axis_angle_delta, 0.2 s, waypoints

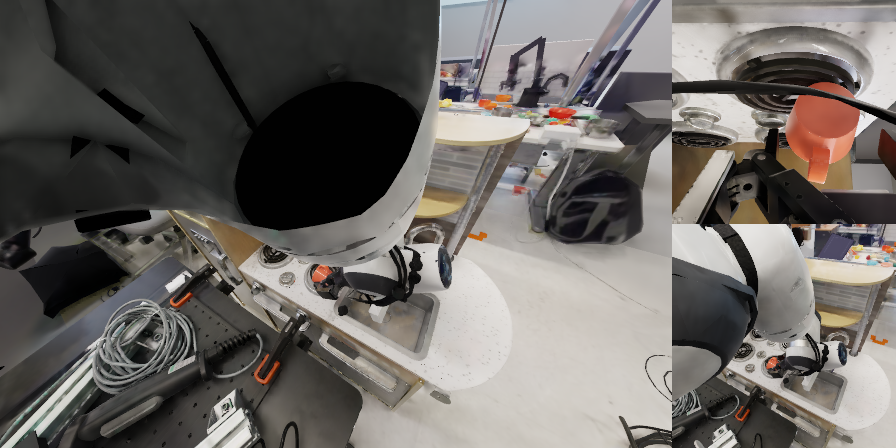R 539 -54 63, -1 76 -66, -100 -3 -1, 75. Camera 291 -296 574, 58 44 -68, 55 -83 -7

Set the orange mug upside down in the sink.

position: -0.1 1.2 -1.8; rotation: 0.92 0.24 0.31 3.6; gripper: 7.5
